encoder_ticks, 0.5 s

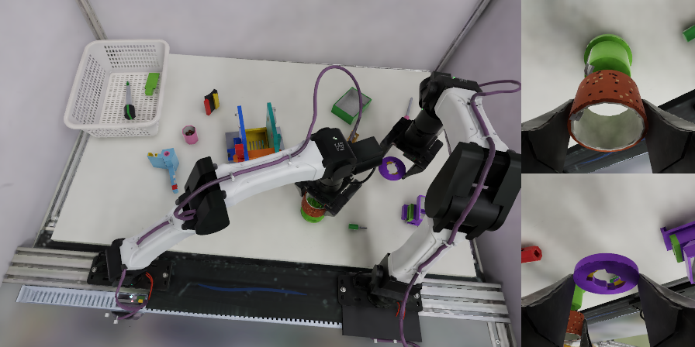R joints -9 105 87 -73 0 28, 305 -341 109, -1 0 -100, -62 -78 1, 67. L joints -67 143 143 -81 -6 -27, 195 -141 92, 17 -12 -98, -63 -78 -1, 68. Camera -122 -14 829, 46 2 -89, 7 -100 1
1940,3243,3034,1221,2051,2369,67,1288,3680,3677,1131,1975,1746,68

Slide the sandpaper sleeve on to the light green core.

1940,3243,3034,1221,2051,2369,26,1287,3644,3600,1206,1961,1738,27
